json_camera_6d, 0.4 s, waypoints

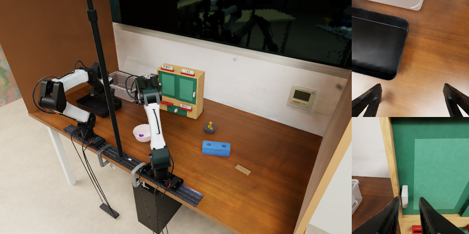R -107 -186 1510, 48 -39 79, 88 28 -39, 29. L -402 -114 1457, 17 44 88, 94 19 -27, 81. Camera 901, -1 -82 -57
{"right": {"position": [-0.107, -0.186, 1.510], "rotation": [0.068, -0.878, -0.474, 0.877, 0.279, -0.391], "gripper": 0.029}, "left": {"position": [-0.402, -0.114, 1.457], "rotation": [0.284, -0.880, 0.382, 0.944, 0.186, -0.272], "gripper": 0.081}}

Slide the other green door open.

{"right": {"position": [-0.106, -0.188, 1.524], "rotation": [0.058, -0.883, -0.465, 0.885, 0.261, -0.385], "gripper": 0.017}, "left": {"position": [-0.402, -0.114, 1.457], "rotation": [0.284, -0.880, 0.382, 0.944, 0.186, -0.272], "gripper": 0.081}}
